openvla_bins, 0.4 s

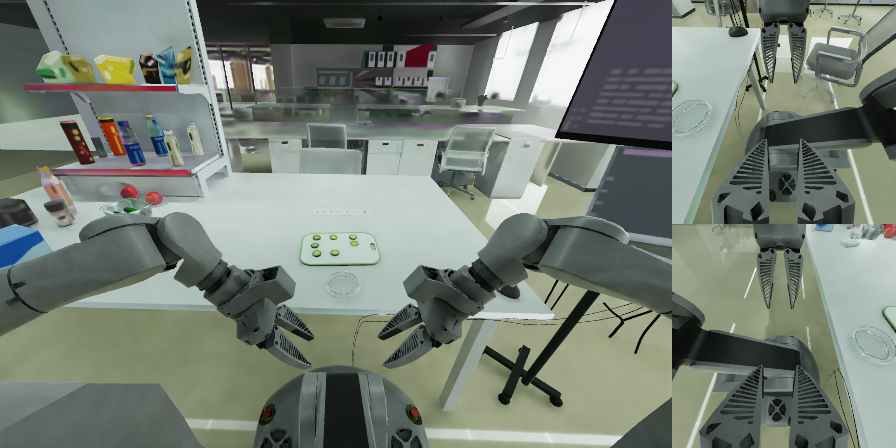R 110 264 523, -58 71 40, 0 -50 87, 54. L -63 264 520, 57 71 42, 1 50 -86, 53. Base. Camera 557, 1 -86 -50

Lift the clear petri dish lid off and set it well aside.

128 128 128 128 128 128 113 128 128 128 128 128 128 115 144 128 128
